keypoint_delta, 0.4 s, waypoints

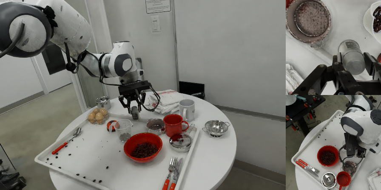R -107 462 805, 0 100 0, -98 0 -20, 38. Camera 576, -6 43 90, 99 14 0

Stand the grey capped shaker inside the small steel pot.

R575466469460501491534500506
